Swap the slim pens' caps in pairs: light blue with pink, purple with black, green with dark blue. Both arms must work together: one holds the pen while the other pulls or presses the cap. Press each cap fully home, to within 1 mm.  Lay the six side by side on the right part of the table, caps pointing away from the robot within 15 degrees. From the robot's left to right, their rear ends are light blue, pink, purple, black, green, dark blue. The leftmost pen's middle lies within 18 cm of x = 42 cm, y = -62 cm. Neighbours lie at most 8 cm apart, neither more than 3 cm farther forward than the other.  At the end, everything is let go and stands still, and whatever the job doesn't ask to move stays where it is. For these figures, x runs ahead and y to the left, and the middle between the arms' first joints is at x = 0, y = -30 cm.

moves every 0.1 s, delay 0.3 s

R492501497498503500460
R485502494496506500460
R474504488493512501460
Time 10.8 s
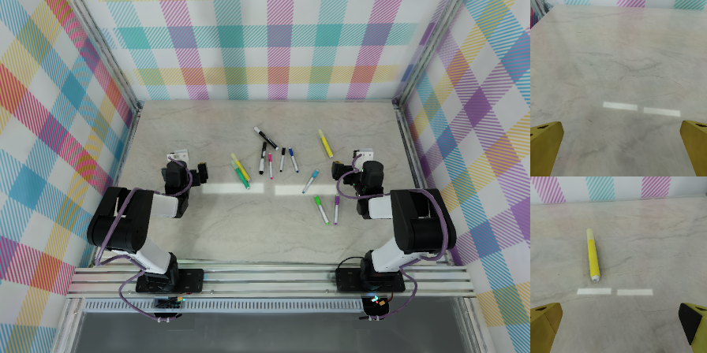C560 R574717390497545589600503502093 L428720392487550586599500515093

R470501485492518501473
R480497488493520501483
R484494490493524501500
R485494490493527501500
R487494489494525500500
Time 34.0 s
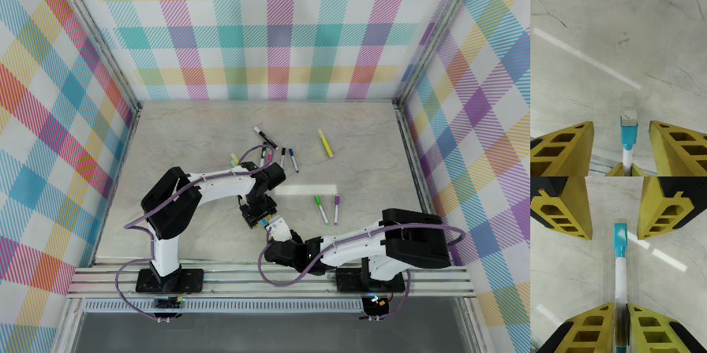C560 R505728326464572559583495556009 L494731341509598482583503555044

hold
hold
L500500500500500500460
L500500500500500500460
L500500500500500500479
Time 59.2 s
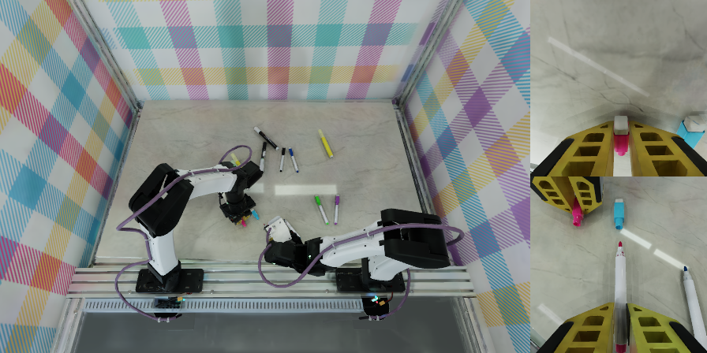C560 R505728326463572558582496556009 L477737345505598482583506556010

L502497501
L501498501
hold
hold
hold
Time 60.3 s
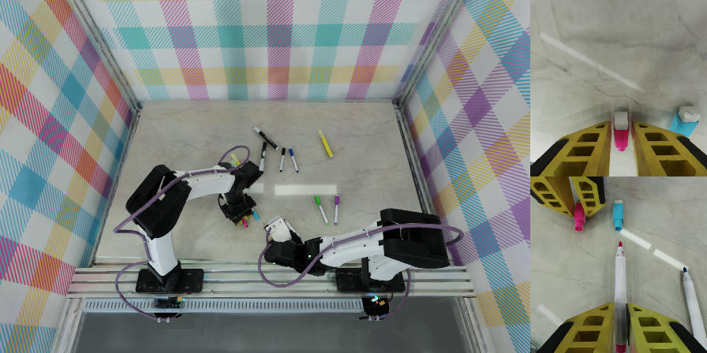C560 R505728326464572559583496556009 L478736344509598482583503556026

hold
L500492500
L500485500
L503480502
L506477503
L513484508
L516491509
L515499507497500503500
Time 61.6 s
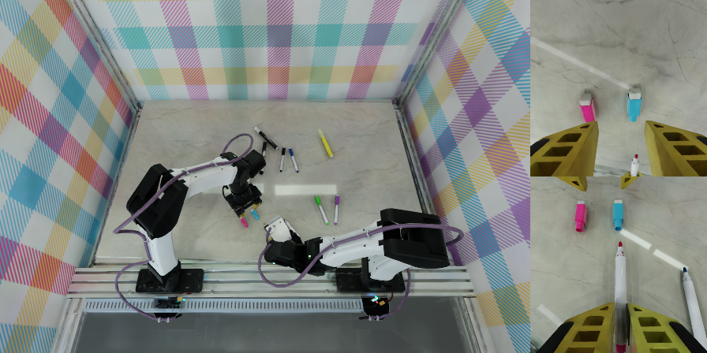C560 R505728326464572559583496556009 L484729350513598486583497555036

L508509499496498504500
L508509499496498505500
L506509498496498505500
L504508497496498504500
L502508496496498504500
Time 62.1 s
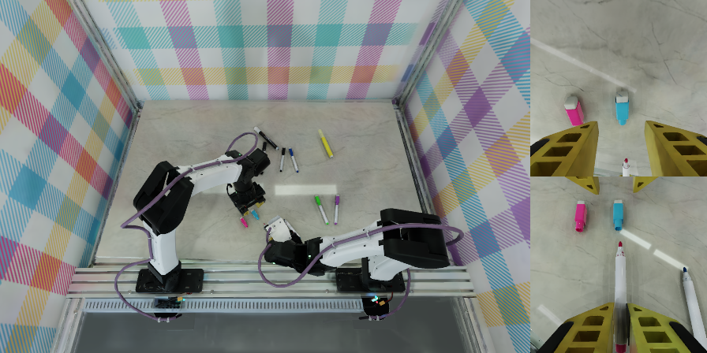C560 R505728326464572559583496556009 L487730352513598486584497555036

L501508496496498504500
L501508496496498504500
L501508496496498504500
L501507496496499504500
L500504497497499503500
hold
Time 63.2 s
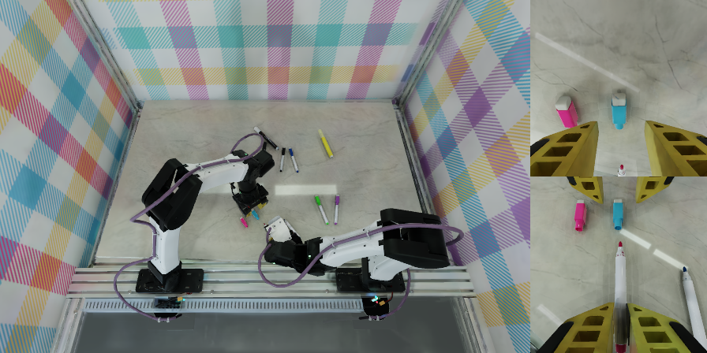C560 R505728326464572559583496556009 L488732351509598482583503556036

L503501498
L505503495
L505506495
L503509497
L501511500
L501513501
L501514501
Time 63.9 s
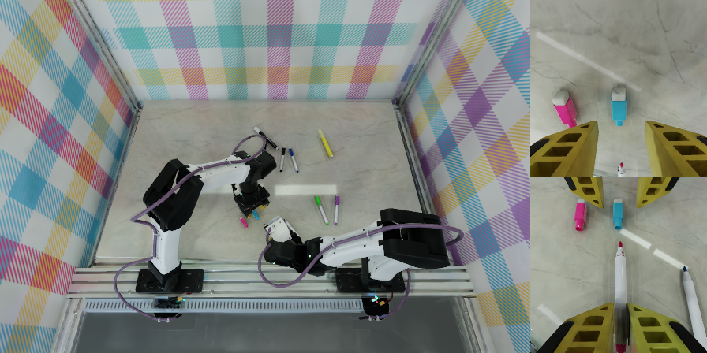C560 R505728326464573558582496556009 L489732350508598481583504556036

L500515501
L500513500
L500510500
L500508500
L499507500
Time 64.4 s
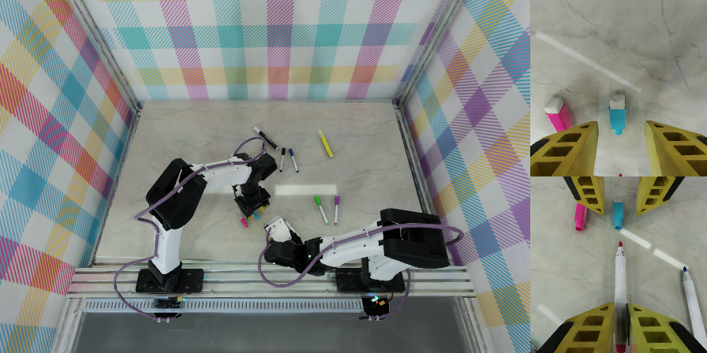C560 R505728326464573558582496556009 L490735350508598481583504556036

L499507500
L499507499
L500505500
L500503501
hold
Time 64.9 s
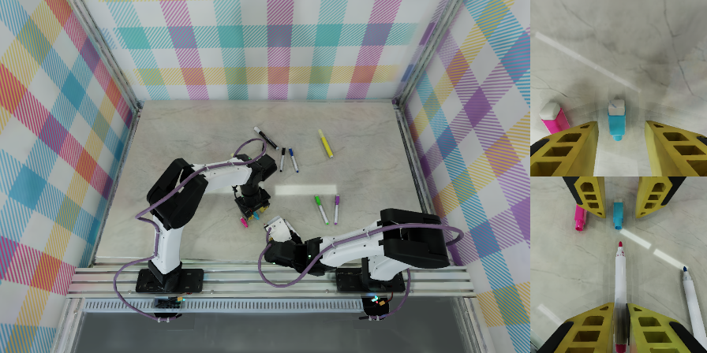C560 R505728326464573558582496556009 L489736350508598481583504556036

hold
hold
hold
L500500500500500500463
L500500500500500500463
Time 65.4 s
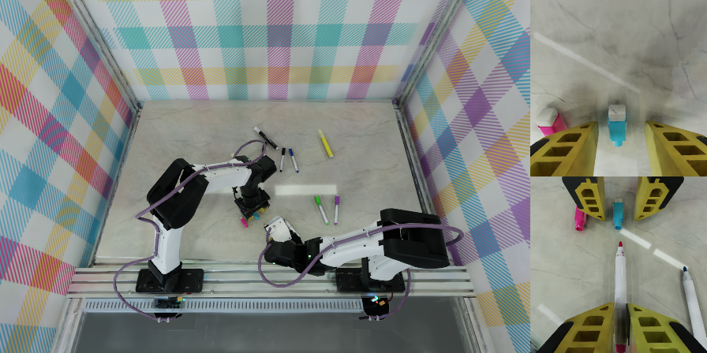C560 R505728326464573558582496556009 L490737350509598482583503556036

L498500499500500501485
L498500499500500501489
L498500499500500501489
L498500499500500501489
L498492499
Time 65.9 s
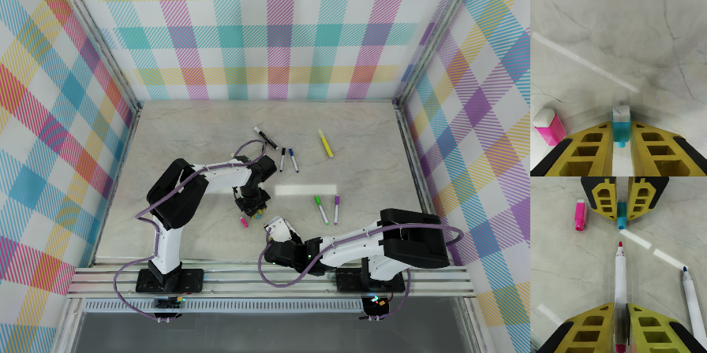C560 R505728326464573558582496556009 L490737350510598482583502556012

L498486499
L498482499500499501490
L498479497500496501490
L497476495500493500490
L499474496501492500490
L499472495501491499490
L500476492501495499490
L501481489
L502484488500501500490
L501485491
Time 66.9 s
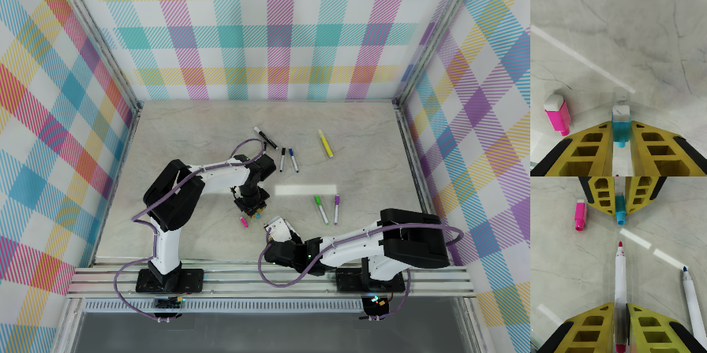C560 R505728326464573558582496556009 L490734350510598483578503563012

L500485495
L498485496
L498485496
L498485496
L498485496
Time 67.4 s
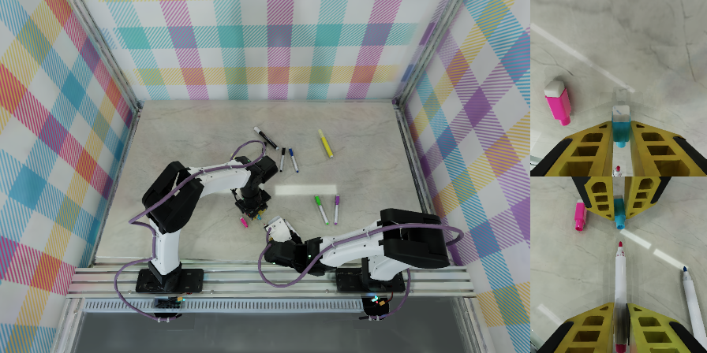C560 R505728326464573558582496556009 L490734348510598483578503563012

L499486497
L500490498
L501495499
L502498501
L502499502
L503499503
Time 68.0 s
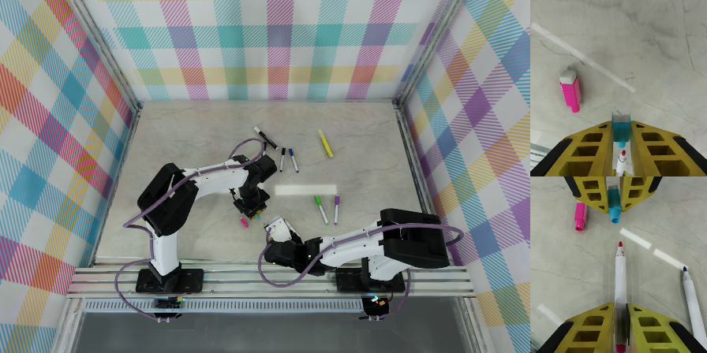C560 R505728326464573558582496556009 L490730347510598483578503563012

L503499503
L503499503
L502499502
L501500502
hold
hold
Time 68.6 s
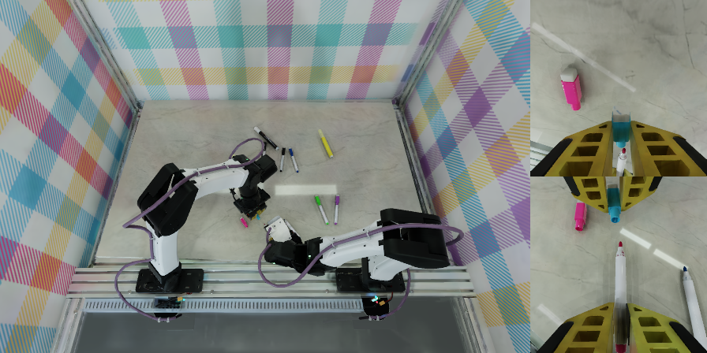C560 R505728326464573558582496556009 L490730347510598483578503563012

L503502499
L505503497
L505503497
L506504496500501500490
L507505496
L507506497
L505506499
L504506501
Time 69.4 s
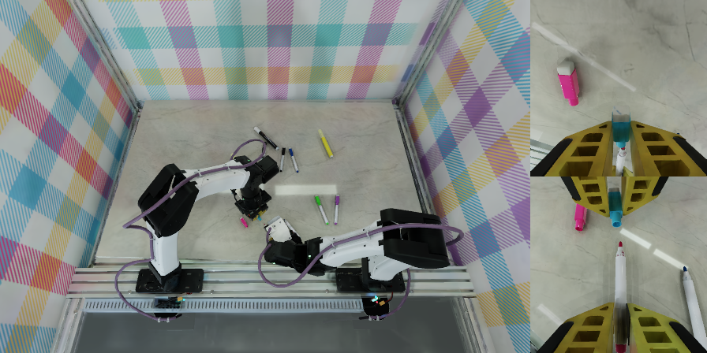C560 R505729326464573558582496556009 L491730345510598483578503562012

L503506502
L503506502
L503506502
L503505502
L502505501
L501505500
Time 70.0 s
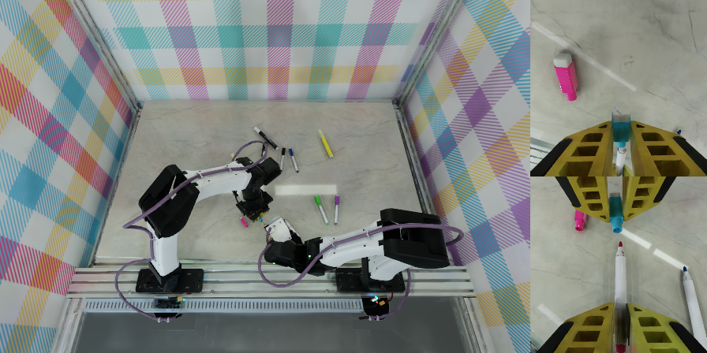C560 R505729326464573558582496556009 L492730344510598483578503562012

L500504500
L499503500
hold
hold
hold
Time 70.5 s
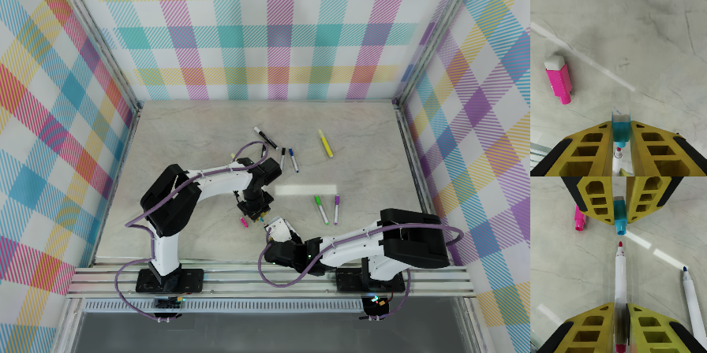C560 R505729326464573558582496556009 L493731345510598483578502562012

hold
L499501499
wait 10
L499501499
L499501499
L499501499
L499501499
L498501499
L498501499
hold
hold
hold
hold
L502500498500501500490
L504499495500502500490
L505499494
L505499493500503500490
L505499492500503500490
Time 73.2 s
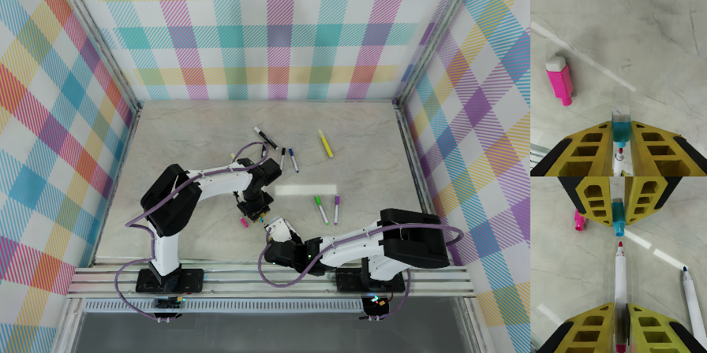C560 R505729326464573558582496556009 L492731344510598483578503562012

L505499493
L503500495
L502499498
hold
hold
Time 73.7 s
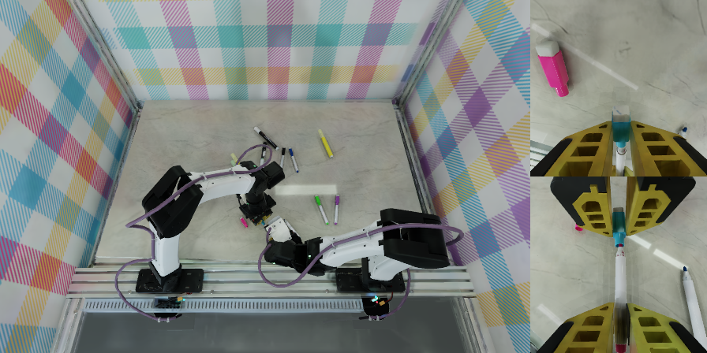C560 R505729326464573558582496556009 L494731342510598482581503559012

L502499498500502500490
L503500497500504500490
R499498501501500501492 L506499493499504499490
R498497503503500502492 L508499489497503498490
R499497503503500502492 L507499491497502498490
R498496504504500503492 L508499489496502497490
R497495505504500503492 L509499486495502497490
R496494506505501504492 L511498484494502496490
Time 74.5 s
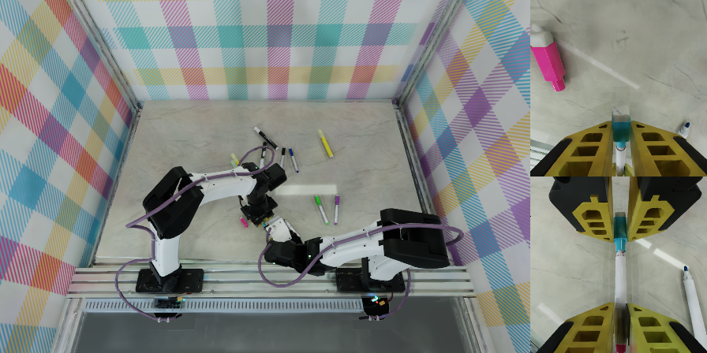C560 R505729326464573558582496557009 L495731341509598482582503558012

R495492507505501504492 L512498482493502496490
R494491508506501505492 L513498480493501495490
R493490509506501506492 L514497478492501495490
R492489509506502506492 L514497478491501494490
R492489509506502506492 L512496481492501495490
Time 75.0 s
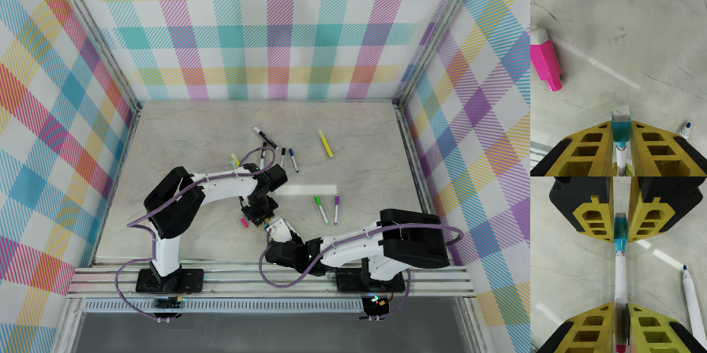C560 R505729326464573558582495558009 L496732340509598482582502557012

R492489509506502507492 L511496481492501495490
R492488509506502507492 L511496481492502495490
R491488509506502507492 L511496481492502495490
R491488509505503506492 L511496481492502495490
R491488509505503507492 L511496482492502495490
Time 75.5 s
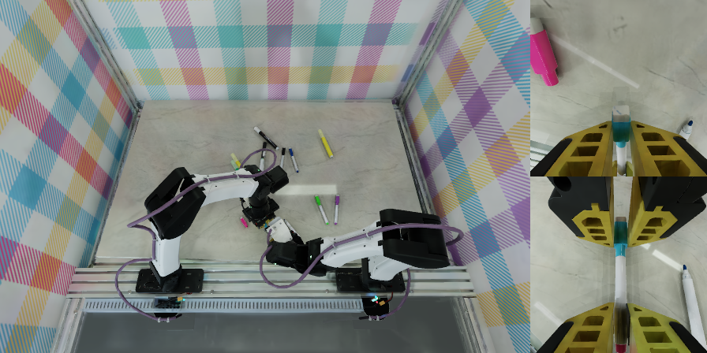C560 R506730326463573558581494558009 L497732339510598482582502558012

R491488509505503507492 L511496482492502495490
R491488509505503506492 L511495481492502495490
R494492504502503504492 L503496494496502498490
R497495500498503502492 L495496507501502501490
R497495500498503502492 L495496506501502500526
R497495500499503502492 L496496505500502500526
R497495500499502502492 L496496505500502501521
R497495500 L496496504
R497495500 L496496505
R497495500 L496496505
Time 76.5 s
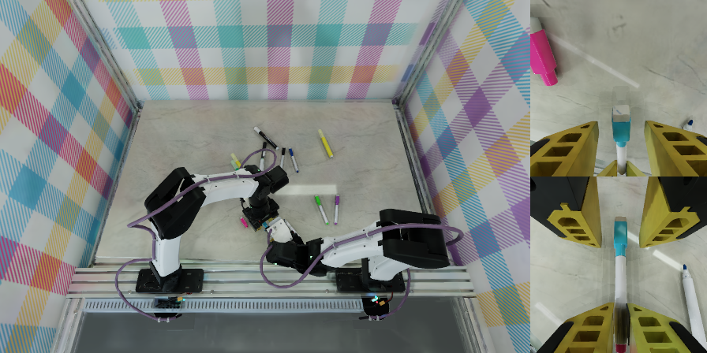C560 R506730326463572558581494558009 L497732339510598482582502557036

R497496500 L494489509
R498497500 L493483513
R502498495 L489479518
R506498491 L486477520
R508498487 L483476521
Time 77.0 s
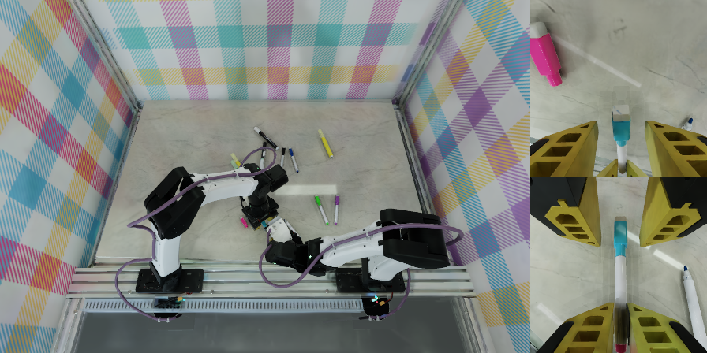C560 R505729326463572558582496557009 L496731340509598481583503556037

R510498484 L482475520
R516493494501502499492 L482485510
R523489505501504498492 L482496501
R529482515501506498492 L482503495
R533478521501507497492 L480506492
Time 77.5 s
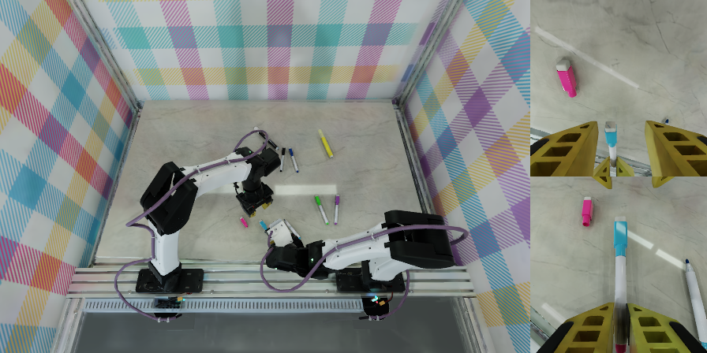C560 R505727323462572558582498557009 L492724349510598481582503557037

R535477523500507495492 L483504496504500498500
R537484524500506494492 L486503500506500496500
R535488524499505494492 L489504502507500495500
R532492522499503495492 L490505503507500496500
R531499521498502495492 L492504504507500496500
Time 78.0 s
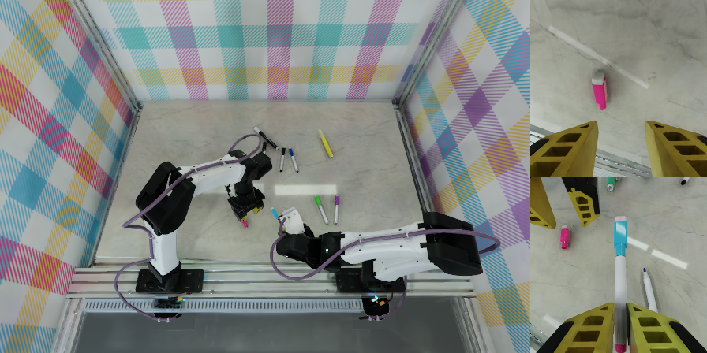C560 R514717330467570563588500547009 L484728345505597476582509556037

R530504521497502496492 L493503505507500496500
R531509522497502496492 L493502505507500496500
R521512511497499496492 L496499506506500496500
R519513510497498496492 L499497507506500496500
R519511515497499498492 L502495508506500497500
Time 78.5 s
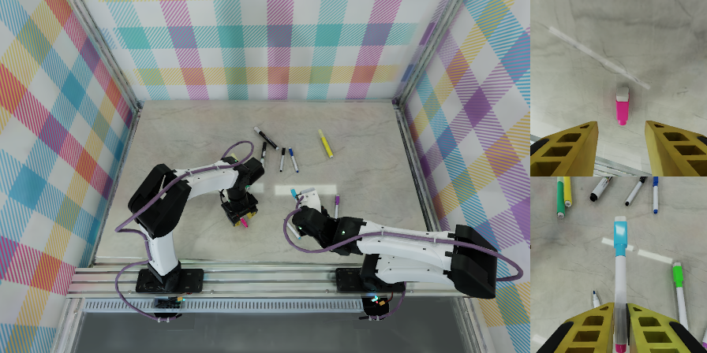C560 R528711343478570568595499532009 L479732342506597476582509556037

R527510523498502499492 L502495506506500497500
R516508515 L501495506506500497500
R511505516500497502492 L501495506506500497500
R511504520501498503492 L501495505505500498500
R520503528501502503492 L500497504503500499500
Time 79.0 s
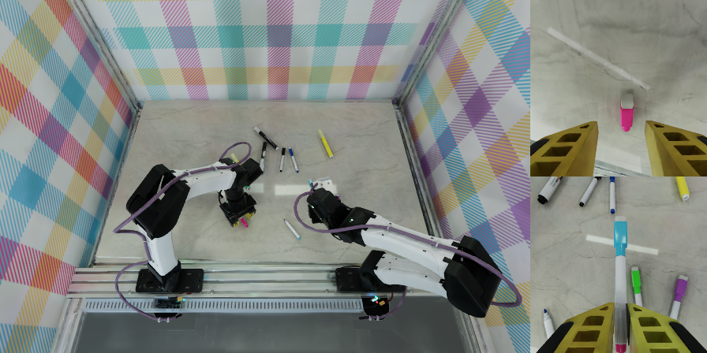C560 R541714352490573568598494520009 L478733343507597477583507556037

R510504519501498502492 L499500502
R508505520501497502492 L498501501
R510503525502498503492
R518503532502502503492
R508499525503499503492
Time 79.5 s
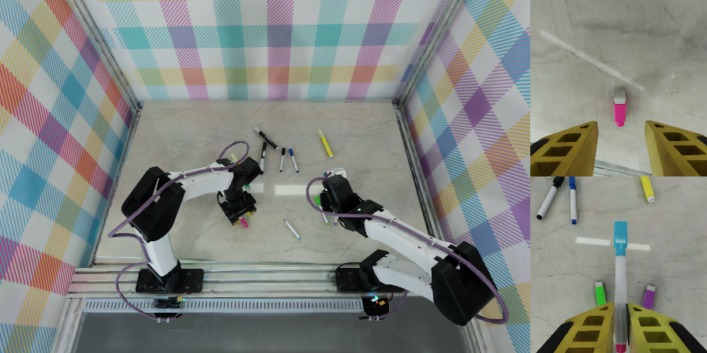C560 R551715360497574567599494511009 L479731344510598481583502556037

R505495529505498504492
R508493535506498504492
R513495537506500504492
R509506533506498503492
R502514529507495503492
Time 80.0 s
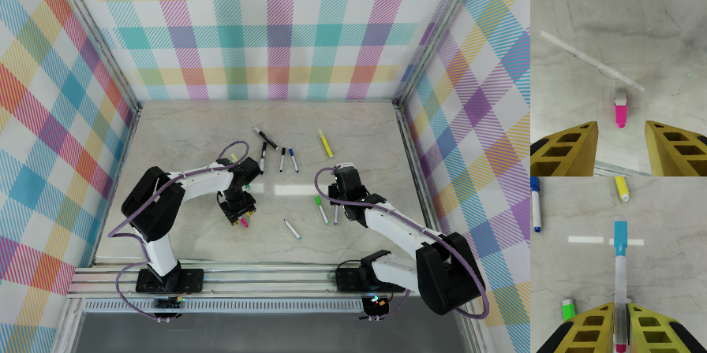C560 R561719367504576565600494502009 L478731344510598481583502556037

R496511523507494503492
R495513518507494503492
R495515513507493503492
R496520510505494503492
R496518507504494502492
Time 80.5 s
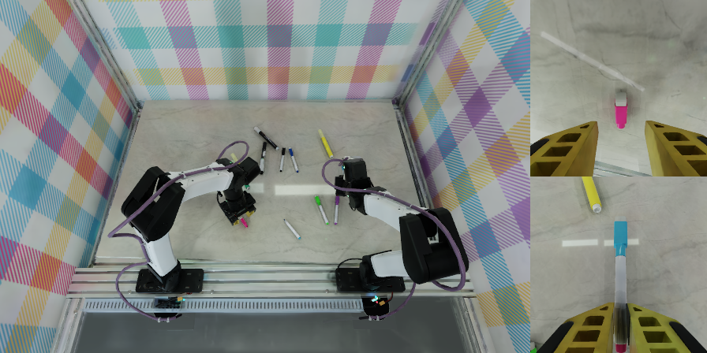C560 R568724376507576565600494496009 L478731344510598481583502556037

R494512508505493503492
R493509507505493503492
R493510505504494502492
R493511503503494502492
R493510503503494502492
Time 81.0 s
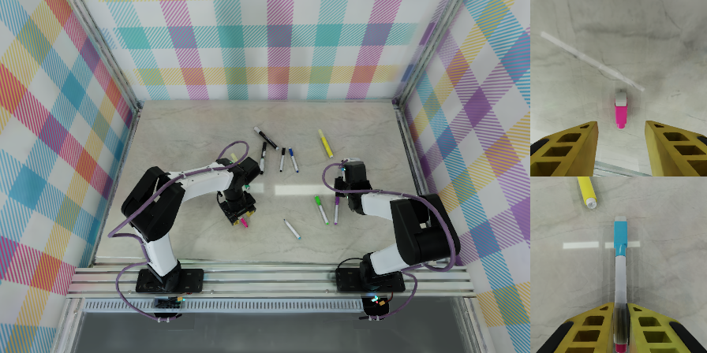C560 R569730378507575566600495496009 L478731344510598481583502556037

R493510502503494502492
R493510501503494502492
R493508500503494502492
R493505500503494502492
R493503500503495502492
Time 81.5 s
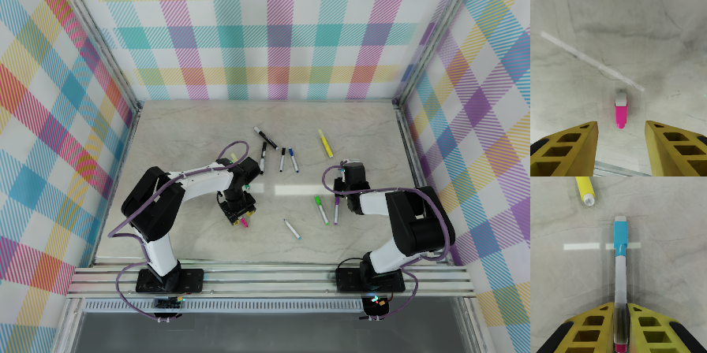C560 R569733379506574567600495496009 L478731344510598481583502556037

R494503500502495502492
R494504499502495502492
R494504499502495502492
R494503499501495501492
R496500501502496501492
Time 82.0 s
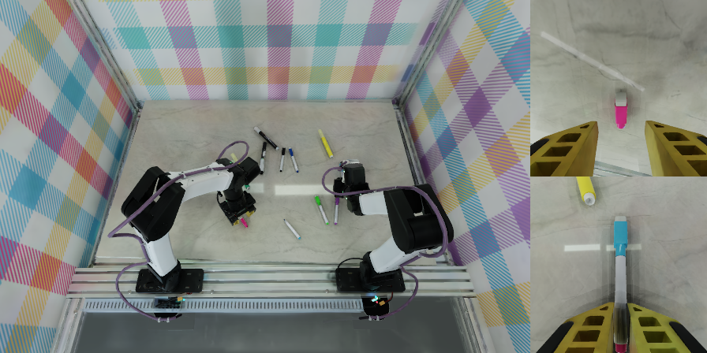C560 R569734379506573568600496497009 L478731344510598481583502556037

R497499501
hold
hold
hold
hold
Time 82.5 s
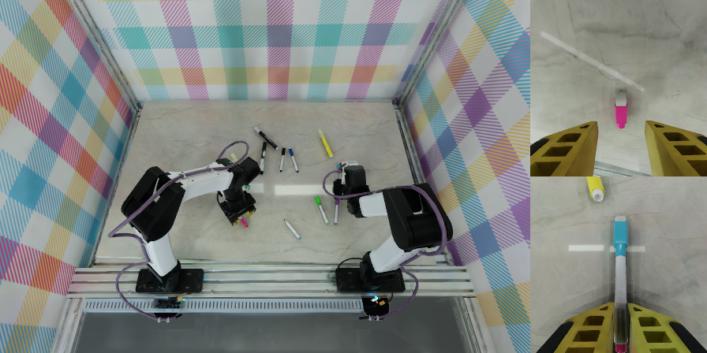C560 R568735379502573569600497501009 L478731344510598481583502556037

hold
hold
R501501500499501500516
R501501500499501500516
R500501500499501500513
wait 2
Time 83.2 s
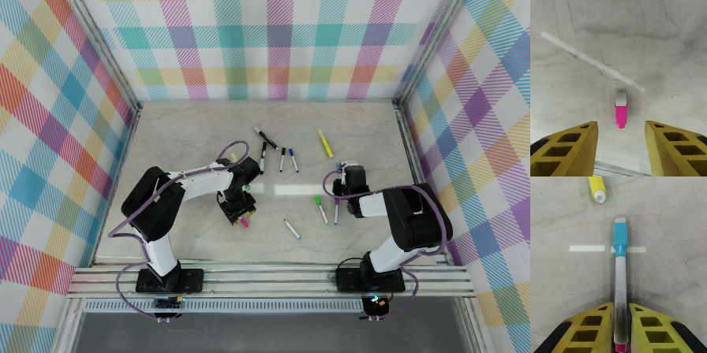C560 R568735379501572569600497501017 L478731344510598481583502556037

hold
R500492500
R500484500
R493472494500498500500
R486461489502495500500
R484465488502495500500
R477475481499492500511
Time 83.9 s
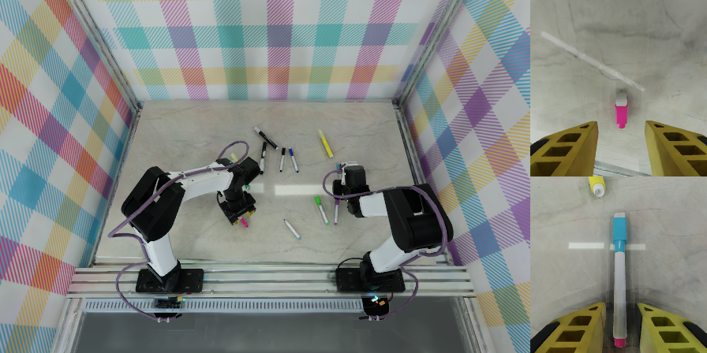C560 R568734378502574568600497501023 L478731344510598481583503556037

R474486473497490499511
R470487467497489499506
R480490475499492499500
R482500470497493499500
R482508466496493498500
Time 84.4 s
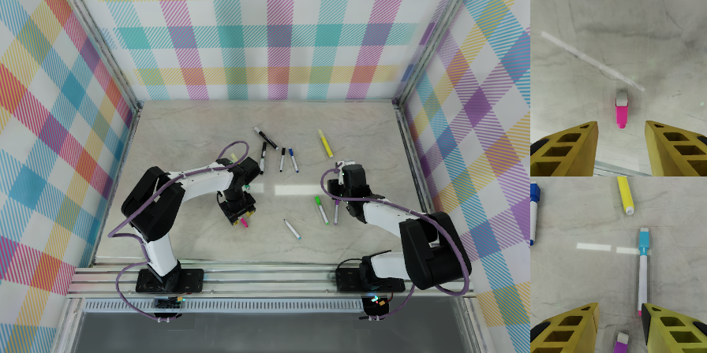C560 R560723373494571570599497512033 L478731344510598481583503556037

R474508460497491498500
R482504470499494498500
R485503472499495498500
R484504471499495498500
R478505465500492498500
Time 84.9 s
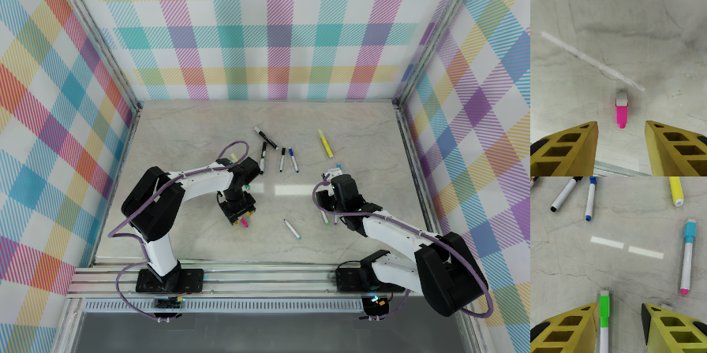C560 R548721362481572567596498528033 L478731344510598481583503556037

R485504473500495498500
R488505474500496498500
R486504474500496498500
R479504468501493498500
R487503476501496499500
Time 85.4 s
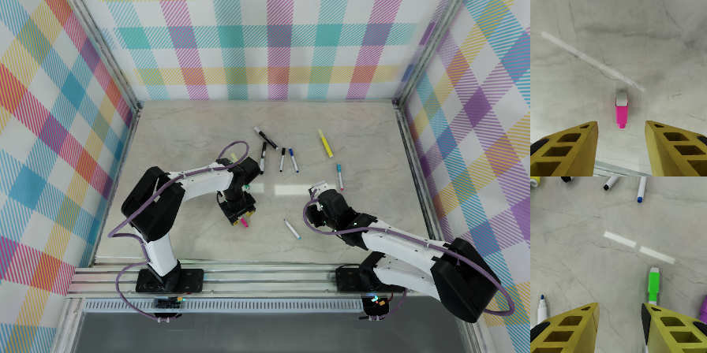C560 R538722351472572563591498542033 L478731344510598481583503556037

R492507480501498499500
R495510483501499498500
R491511482502498498500
R491509486502499499500
R493506492503500501500
